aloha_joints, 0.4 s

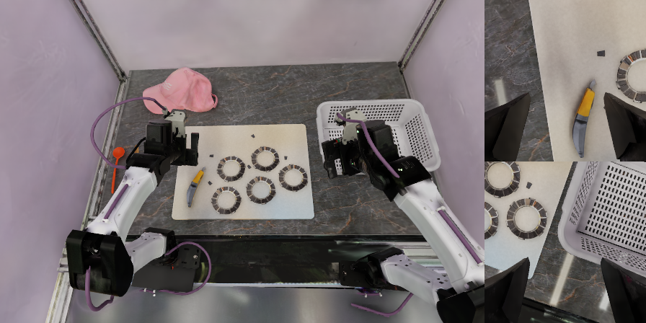R joints 24 64 58 -40 0 0, 269 -175 195, 63 31 -71, 44 -90 0, 81. L joints -3 63 41 -24 -1 0, 295 291 122, 69 -3 -72, -4 -100 0, 82. Camera -133 5 945, 44 10 -89, 11 -99 -6
[-0.050, 1.106, 0.716, -0.410, -0.011, 0.000, 1.00, 0.424, 1.116, 1.008, -0.692, -0.002, -0.004, 0.98]

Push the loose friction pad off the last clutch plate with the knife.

done
